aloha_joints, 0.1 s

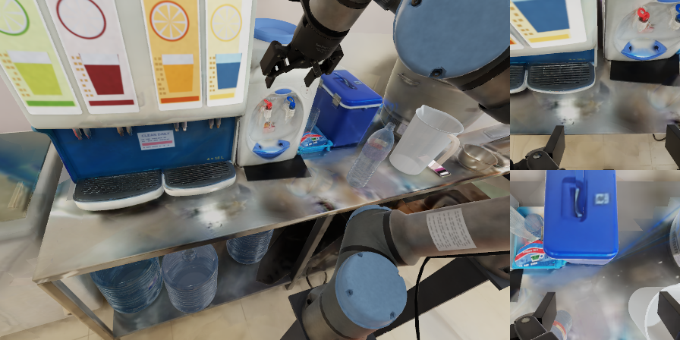R joints -74 -93 -77 -79 84 14, 616 -297 565, 37 -1 -93, 0 -100 1, 88. L joints -46 -53 -110 -85 71 40, 371 360 537, 48 1 -88, 0 -100 -1, 87. Camera -79 616 765, 65 -31 -69, -32 -94 12
[-0.805, -0.927, -1.924, -1.480, 1.242, 0.690, 0.99, -1.290, -1.625, -1.339, -1.381, 1.460, 0.240, 1.00]

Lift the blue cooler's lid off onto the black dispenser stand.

[-0.805, -0.927, -1.924, -1.480, 1.242, 0.690, 1.00, -1.308, -1.885, -1.112, -1.395, 1.485, 0.221, 1.00]
